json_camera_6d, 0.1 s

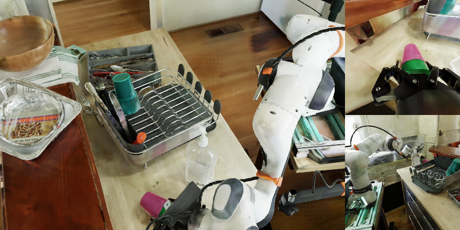R -36 299 1086, -64 1 76, 62 -59 53, 81. Camera 1035, 0 -67 -74
{"arm": {"position": [-0.036, 0.299, 1.086], "rotation": [-0.452, -0.811, -0.372, 0.617, -0.585, 0.526], "gripper": 0.081}}

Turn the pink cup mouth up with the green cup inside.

{"arm": {"position": [-0.036, 0.298, 1.085], "rotation": [-0.455, -0.808, -0.374, 0.610, -0.589, 0.530], "gripper": 0.041}}
